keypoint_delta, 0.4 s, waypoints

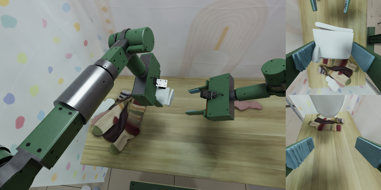R 117 627 266, -75 64 16, 21 0 98, 86. L -3 573 276, 33 94 -6, -18 0 -98, 70. Camera 817, -10 89 44, 99 12 0

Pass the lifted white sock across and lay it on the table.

R463462482475467524486468512 L500500500501500504499500495
